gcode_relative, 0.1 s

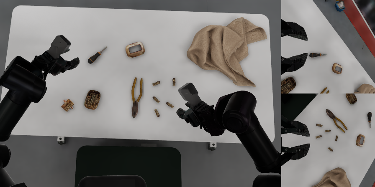R 360 -234 128, 31 21 -93, 60 -80 2, 25. L 566 217 138, 49 -28 -82, -66 -74 -15, 43. Camera 180 -61 1291, 20 0 -98, 2 -100 0

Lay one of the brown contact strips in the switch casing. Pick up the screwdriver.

T1 G91 G1 X-4.1 Y-0.1 Z-0.2 A-0.6 B1.5 C0.8 S23.9
T2 G91 G1 X-1.0 Y-0.4 Z-1.5 A0.8 B2.0 C-1.1 S42.1
